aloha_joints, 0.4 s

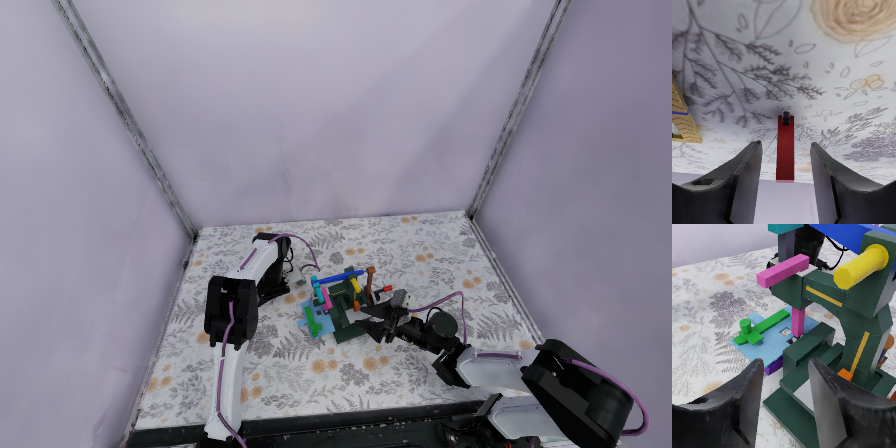R joints 35 79 17 67 -25 2, 254 -31 172, 48 87 8, 88 -48 1, 36. L joints -13 137 115 -76 -12 55, 416 276 29, -8 24 -97, -94 -35 -1, 37. Camera -95 53 879, 70 -5 -72, -9 -100 -2
[-0.235, 2.389, 2.003, -1.320, -0.208, 0.962, 0.42, 0.613, 1.370, 0.292, 1.169, -0.444, 0.031, 0.41]

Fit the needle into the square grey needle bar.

[-0.235, 2.388, 1.999, -1.318, -0.208, 0.963, 0.38, 0.613, 1.370, 0.292, 1.169, -0.444, 0.032, 0.41]
